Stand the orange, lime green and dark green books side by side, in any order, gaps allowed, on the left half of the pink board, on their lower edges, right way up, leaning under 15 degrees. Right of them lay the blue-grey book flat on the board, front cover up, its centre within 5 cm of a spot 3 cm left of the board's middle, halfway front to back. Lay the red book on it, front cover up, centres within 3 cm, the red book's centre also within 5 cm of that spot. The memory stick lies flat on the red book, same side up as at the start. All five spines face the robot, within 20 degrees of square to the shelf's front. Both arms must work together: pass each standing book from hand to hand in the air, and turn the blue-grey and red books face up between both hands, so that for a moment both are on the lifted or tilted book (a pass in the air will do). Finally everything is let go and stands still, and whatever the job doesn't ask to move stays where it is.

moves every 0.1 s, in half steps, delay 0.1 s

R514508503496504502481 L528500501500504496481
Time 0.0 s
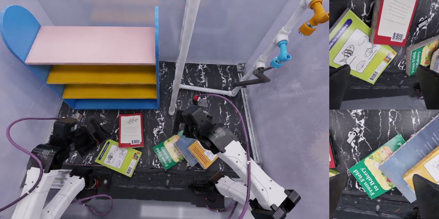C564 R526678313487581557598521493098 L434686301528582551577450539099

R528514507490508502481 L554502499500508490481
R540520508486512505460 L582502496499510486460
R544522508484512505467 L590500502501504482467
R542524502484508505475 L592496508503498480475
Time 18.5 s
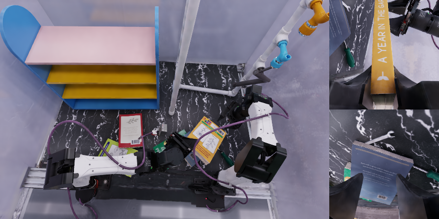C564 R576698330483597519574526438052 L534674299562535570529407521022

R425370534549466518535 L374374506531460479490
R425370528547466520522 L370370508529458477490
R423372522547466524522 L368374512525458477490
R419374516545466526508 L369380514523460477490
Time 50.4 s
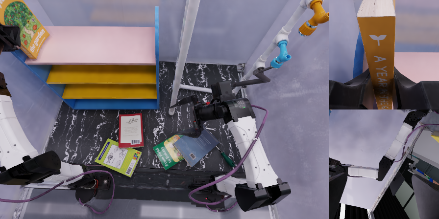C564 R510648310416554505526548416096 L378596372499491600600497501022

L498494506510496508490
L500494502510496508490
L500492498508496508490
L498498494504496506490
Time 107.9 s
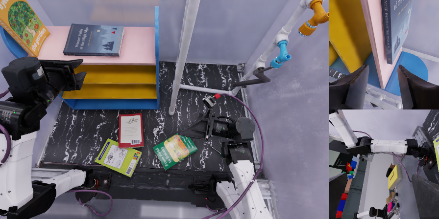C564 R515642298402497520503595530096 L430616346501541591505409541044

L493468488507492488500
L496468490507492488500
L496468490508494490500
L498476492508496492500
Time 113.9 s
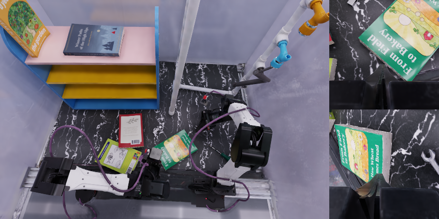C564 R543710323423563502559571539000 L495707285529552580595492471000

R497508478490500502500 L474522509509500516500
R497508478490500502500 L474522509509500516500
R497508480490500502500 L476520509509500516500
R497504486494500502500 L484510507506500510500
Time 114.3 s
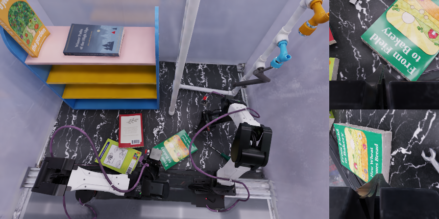C564 R543710322423563501559571539000 L493709286527552581595496470000

R498502492 L492502504504500506500
R498498494 L494498502
R498496496 L494498502
R498496498 L496500500
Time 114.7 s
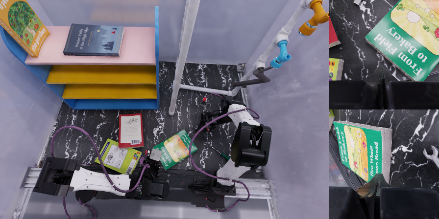C564 R543711321422563500558572537000 L492710286526551582596499470000

R498496498
hold
hold
hold
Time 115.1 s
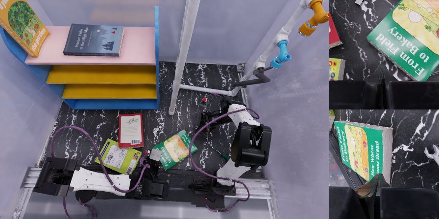C564 R543711320422563499558572537000 L491710287525551582595501470000

hold
R498504500 L502504498
R498508498 L502508498
R496514496 L502514498
R496518500 L504518500
R496518504 L508520500
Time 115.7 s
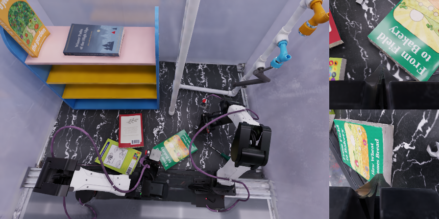C564 R543712319422563498558573535000 L491711286525551582595502470000

R496518506 L510520498
R496520506 L512520497
R496522506 L512518497
R496522506 L512518497
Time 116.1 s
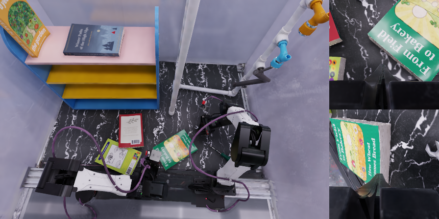C564 R543715318422563498558573536000 L490713286524551582595503470000

R496522506 L512518497
R496524504 L512520497
R496524504 L512520497
R494524504 L514520497
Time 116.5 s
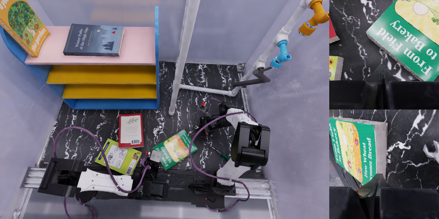C564 R542717317422563499558573537000 L491716286524551582595503470000

R494522506 L514518499
R494522506 L514518499500500494500
R492522506 L512518499500500494500
R490520506 L512520501
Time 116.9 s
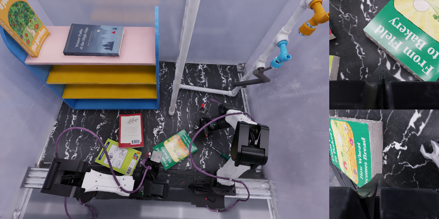C564 R542720316422563499558572537000 L491718286525551582595502470000

R490520506 L512520501
R488518507 L514520501
R490514506 L512520501
R490510506 L510520502
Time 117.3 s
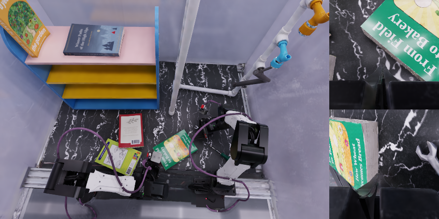C564 R542722316422563500559572537000 L491721286525551582595502470000

R490508506 L510520502
R490506506 L510516502
R490506504 L510516502
R492504504 L508518502
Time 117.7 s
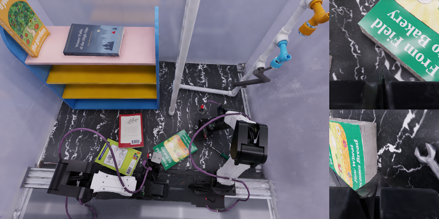C564 R542723316422563500559572537000 L492723286525551582595502470000

R494502504 L506520500
R500500500 L500500500500500500500
R500500500 L500500500500500500500
hold
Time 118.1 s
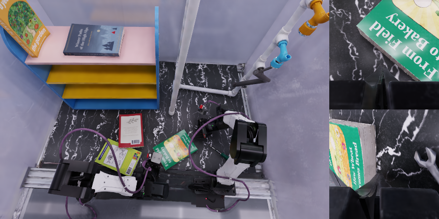C564 R541724317422563500559572536000 L492723287526549584596500471000

hold
R496500498498502500500 L504498500496502500500
R490500498498504502500 L510494502494502500500
R482500493 L516494505494502500500
R473498489 L524494507494502500500
R476494491 L528494507494502498500
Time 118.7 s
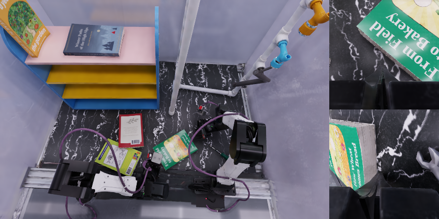C564 R540725315422562499558574534000 L492723287526549584595502470000

R482492499506500500500 L530494509492500496500
R481486489500500502500 L542488506491498484500
R479482479490500508500 L554482503491498476500
R477454473483500515514 L560478501491498470500
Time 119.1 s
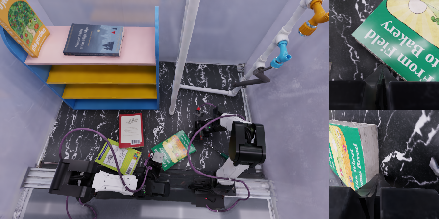C564 R537725314421562499558575533000 L493723288525549584595504469000

R475428469477502523512 L566472501492496466500
R477402471475500527528 L566472501492496464500
R479386469471500529519 L570470503492496462500
R470364465470500535524 L570470503492496462500
